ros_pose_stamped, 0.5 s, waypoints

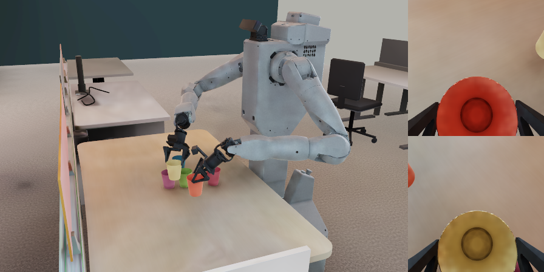R 589 139 176, 38 52 -76, 81 -59 0, 75. L 545 324 177, 65 -31 -70, -43 -90 0, 76. Camera 997 1707 897, -32 -88 -34, -94 34 0
right_pose: {position: {x: 0.5887, y: 0.1392, z: 0.1764}, orientation: {x: -0.838, y: -0.424, z: -0.307, w: 0.157}}
right_gripper: {position: 0.0754}
left_pose: {position: {x: 0.5452, y: 0.3244, z: 0.1775}, orientation: {x: 0.898, y: -0.205, z: 0.380, w: 0.088}}
left_gripper: {position: 0.0755}

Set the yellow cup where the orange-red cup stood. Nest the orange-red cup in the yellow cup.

right_pose: {position: {x: 0.5915, y: 0.1831, z: 0.1392}, orientation: {x: -0.813, y: -0.471, z: -0.297, w: 0.171}}
right_gripper: {position: 0.0705}
left_pose: {position: {x: 0.5472, y: 0.3255, z: 0.1810}, orientation: {x: 0.896, y: -0.204, z: 0.385, w: 0.088}}
left_gripper: {position: 0.0710}
